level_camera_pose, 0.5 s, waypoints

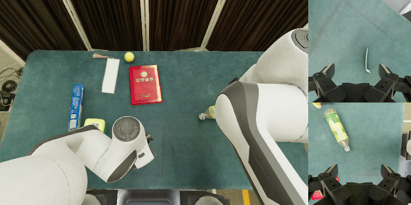R 243 542 194, 0 100 2, -5 2 -100, 85. L -63 785 113, 0 100 -1, -85 0 -53, 85. Camera 854, 1 93 38, 100 -1 0
R561635298500600502495502400085 L484696278500600499415500447085

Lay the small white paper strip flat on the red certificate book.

L484698278500600499415500447084
